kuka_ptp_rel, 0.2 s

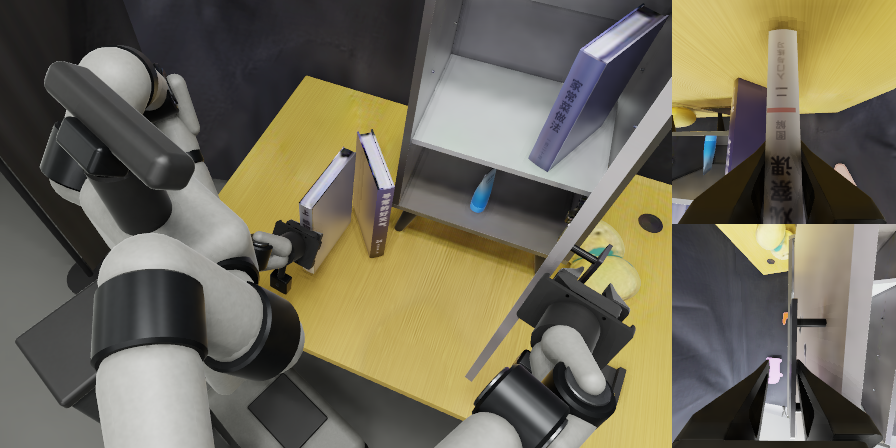R joints -117 118 -113 -119 -100 -11 10, 308 -396 523, 94 6 -35, -7 100 0, 32. L joints -42 36 -117 -106 -120 45 -87, 297 75 140, 78 17 -60, -21 98 1, 30. Camera -106 -365 1064, 41 38 -83, 69 -73 1

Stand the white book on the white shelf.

R: GRIP(31.6)
L: PTP_REL {A1 -2.04, A2 2.21, A3 -1.82, A4 -2.02, A5 -0.53, A6 0.04, A7 1.39}
L: GRIP(0.0)
